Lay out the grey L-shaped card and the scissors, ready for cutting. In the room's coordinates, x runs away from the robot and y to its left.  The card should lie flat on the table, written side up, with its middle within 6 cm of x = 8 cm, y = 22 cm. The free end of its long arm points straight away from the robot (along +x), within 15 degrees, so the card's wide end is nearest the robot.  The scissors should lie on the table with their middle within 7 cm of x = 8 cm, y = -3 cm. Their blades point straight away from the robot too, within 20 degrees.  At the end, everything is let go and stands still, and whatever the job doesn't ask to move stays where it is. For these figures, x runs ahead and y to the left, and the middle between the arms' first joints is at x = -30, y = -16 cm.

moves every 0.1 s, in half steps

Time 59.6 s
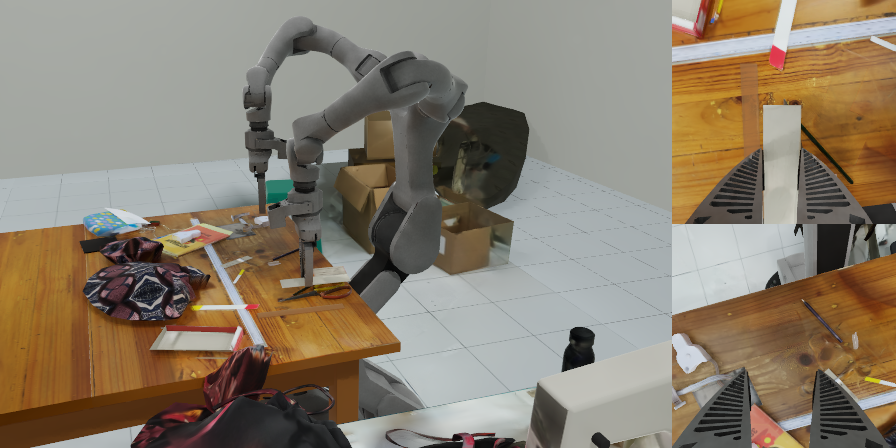C520 R438672753496600504509505401085e469556823 L482691647502600502477498597046e533545621

L522498429500496500500e539496480
L508494454
L510496455499496502500
L517500440499496502500
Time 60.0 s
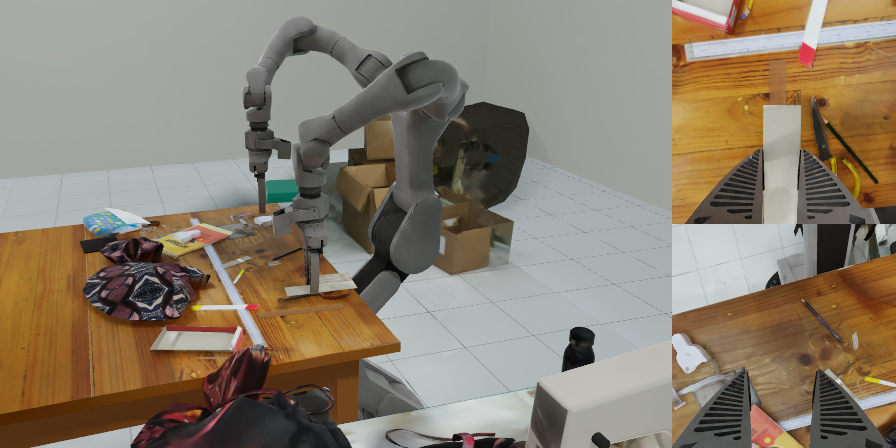C520 R438672753496600504509505401085e469556823 L485691636502600502475499597046e539546618

L522500429500494500500
L512498455
L513498454
L520500439499498502500
